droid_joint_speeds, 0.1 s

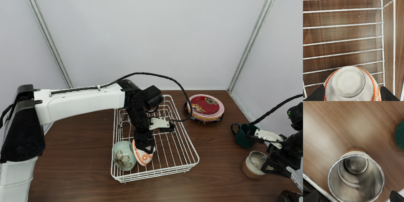R joints -16 59 45 -71 -11 -62, 158 -414 105, 12 16 -98, 72 -69 -2, 92. L joints -55 122 108 -68 15 30, 225 13 111, -13 -27 -95, -99 -6 15, 73. Camera -87 5 582, 77 0 -63, 0 -100 0

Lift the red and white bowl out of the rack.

[-0.05, -0.01, 0.12, -0.13, 0.00, -0.05, 0.00, -0.02, 0.01, -0.08, 0.09, 0.00, -0.02, 0.22]
